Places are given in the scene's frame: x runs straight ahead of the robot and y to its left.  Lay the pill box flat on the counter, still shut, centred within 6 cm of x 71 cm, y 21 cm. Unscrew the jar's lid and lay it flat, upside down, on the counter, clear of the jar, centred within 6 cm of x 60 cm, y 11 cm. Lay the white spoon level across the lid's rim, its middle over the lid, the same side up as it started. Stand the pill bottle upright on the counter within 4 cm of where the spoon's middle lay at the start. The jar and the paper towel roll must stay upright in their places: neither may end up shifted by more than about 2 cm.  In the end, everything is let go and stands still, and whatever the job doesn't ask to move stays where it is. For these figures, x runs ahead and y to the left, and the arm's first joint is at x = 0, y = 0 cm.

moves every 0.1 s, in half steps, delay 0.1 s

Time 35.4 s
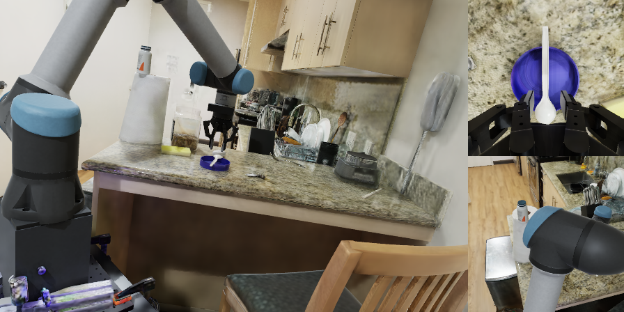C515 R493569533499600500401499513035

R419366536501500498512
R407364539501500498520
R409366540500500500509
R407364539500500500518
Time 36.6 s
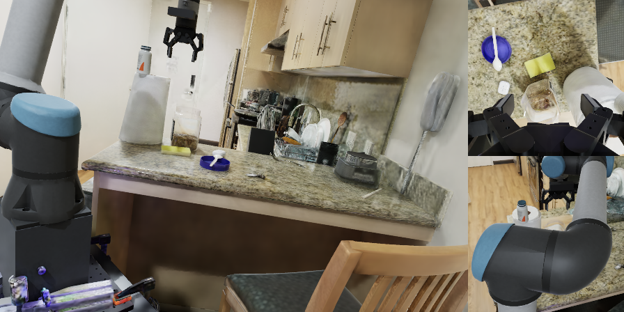C515 R445497553500600500401500515084

R376428550500546500500
R376462550500562500500
R381480549500568500500
R400498541500564500500
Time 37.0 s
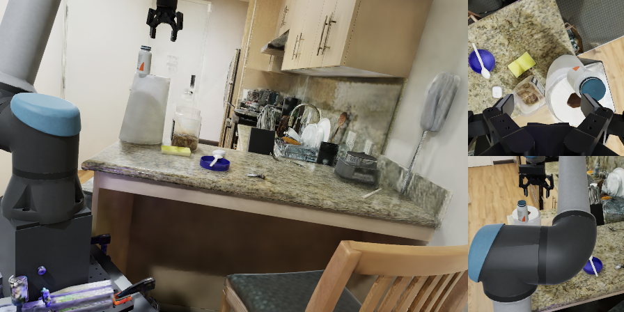C515 R424485562500600500410500544084

R415502535500556500500
R454504519500530500500
R479502508500512500500
hold
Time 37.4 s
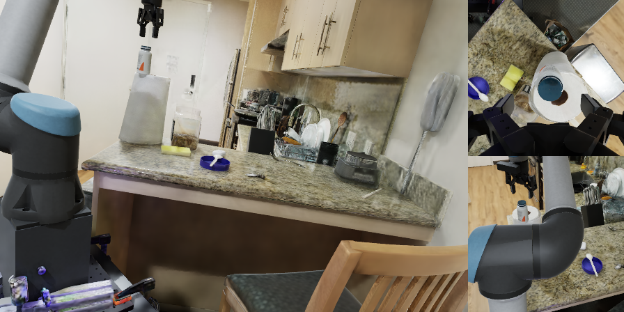C515 R411485567500600500428500569084

hold
hold
R492526499
R487550502
R487574500
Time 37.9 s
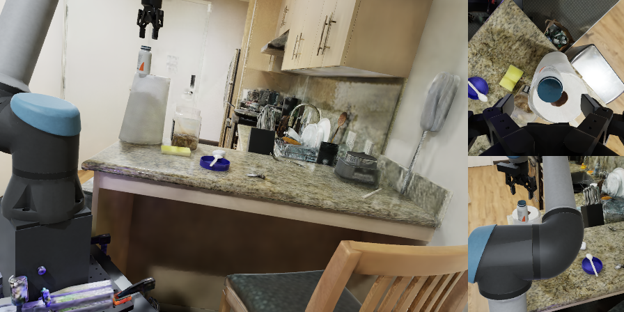C515 R410487567500600500427500569084

R494578500
R497574497
R496564499
R496534499500500500495
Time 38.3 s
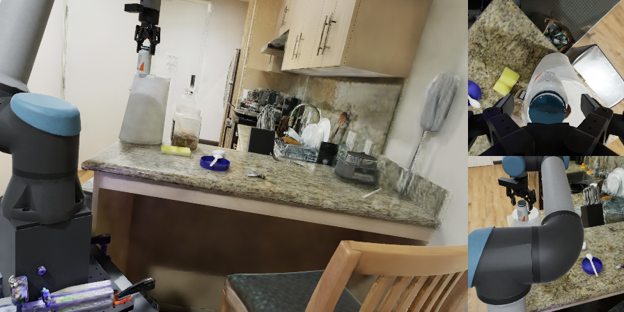C515 R409502568500600500427500569084

R496512499500500500495
R499496497500500500490
R498498499500500500495
R498498499500500500490
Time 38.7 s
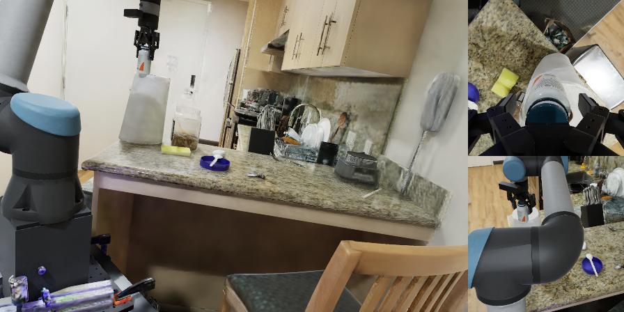C515 R409505568500600500427501569076

R498498499500500500495
R498498499500500500460
R500500500500500500460
R500500500500500500460
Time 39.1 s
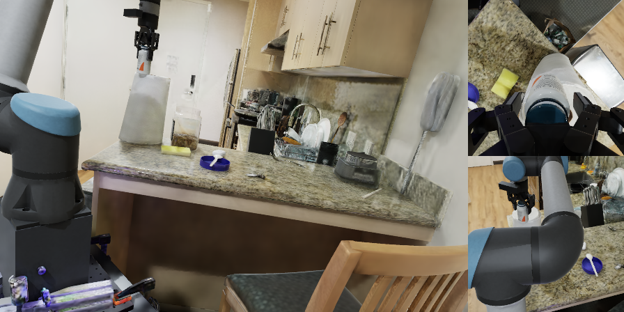C515 R409505568500600499427501569066

R500498500502500501460
R500500500500500500460
R501500498500500500460
R502500501500500500460
